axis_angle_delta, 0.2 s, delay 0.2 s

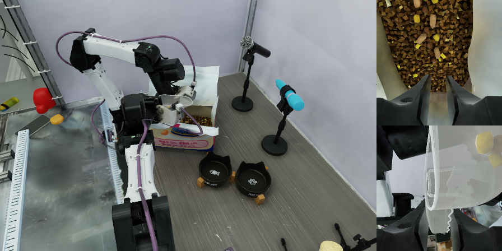R 84 117 315, 46 87 -19, 4 -23 -97, 27. L 175 182 169, 27 -17 -95, -48 -88 1, 18. Camera 8 -529 843, 24 65 -72, 94 -34 0

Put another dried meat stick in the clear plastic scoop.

right position: 0.0 0.0 0.0; rotation: 0.99 -0.13 -0.06 0.1; gripper: 0.0
left position: 0.3 -0.1 -1.7; rotation: 0.15 -0.30 0.94 1.6; gripper: 1.7
